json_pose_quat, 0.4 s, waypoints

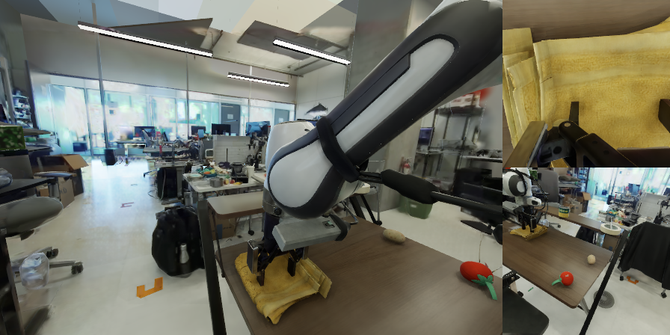R 682 266 16, 3 1 -100, 0 100 1, 77. Camera 361 478 340, 90 -39 -18, -40 -92 3
{"arm": {"position": [0.682, 0.266, 0.016], "rotation": [0.017, 0.001, 1.000, 0.005], "gripper": 0.077}}

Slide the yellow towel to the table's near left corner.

{"arm": {"position": [0.582, 0.248, 0.004], "rotation": [0.000, -0.001, 1.000, -0.002]}}
